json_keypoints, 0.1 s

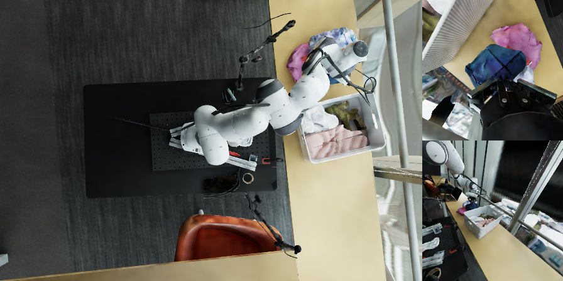R 597 359 138, -2 3 -100, -83 56 3, 10. Camera -11 -52 2008, 1 2 -100, 100 1 1
{"arm": {"points": [599.7, 355.6, 258.3, 609.9, 350.9, 137.9, 584.9, 368.0, 138.9]}}

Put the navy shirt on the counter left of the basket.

{"arm": {"points": [598.2, 358.0, 245.8, 608.1, 351.0, 125.8, 588.0, 364.5, 125.8]}}
